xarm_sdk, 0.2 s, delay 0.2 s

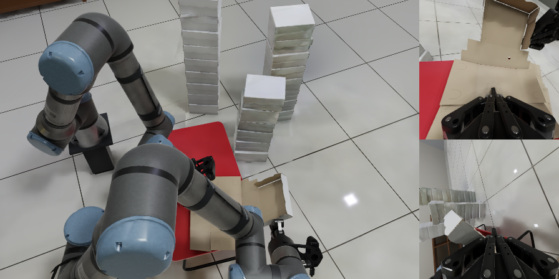R 511 -340 48, 23 75 -62, -18 -59 -78, 1. L 374 -195 17, 49 -37 -79, -28 -92 26, 0. Camera 189 -703 1088, 18 57 -80, 95 -31 0
right.set_servo_cartesian([511.3, -340.0, 47.9, -128.3, 0.2, -17.1])
right.set_gripper_position(9)
left.set_servo_cartesian([374.5, -195.3, 16.8, 162.0, -33.8, -6.8])
left.set_gripper_position(3)

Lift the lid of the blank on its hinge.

right.set_servo_cartesian([488.2, -332.1, 74.5, -128.2, 0.1, -17.0])
right.set_gripper_position(3)
left.set_gripper_position(1)
